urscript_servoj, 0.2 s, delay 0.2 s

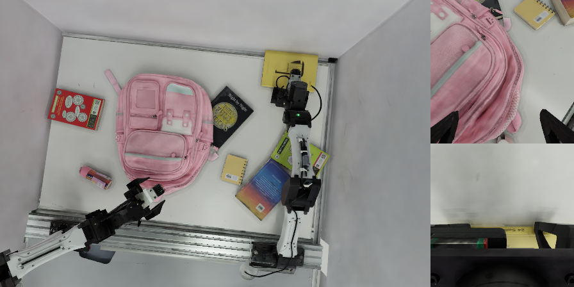R joints 2 153 130 -33 2 3, 642 -378 14, 57 -1 -82, 2 100 0, 91. L joints -61 82 53 -24 -10 -5, 209 87 140, 44 -44 -78, -77 -63 -8, 96. Camera 357 -126 1174, 4 1 -100, 10 -99 -1
servoj([0.0406, 2.6678, 2.2749, -0.5678, 0.0368, 0.0552]) # right
rq_move(12) # right
servoj([-1.0605, 1.4280, 0.9331, -0.4160, -0.1669, -0.0857]) # left
rq_move(0) # left

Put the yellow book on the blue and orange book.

servoj([0.0292, 2.6736, 2.2632, -0.5103, 0.0121, 0.0194]) # right
rq_move(13) # right
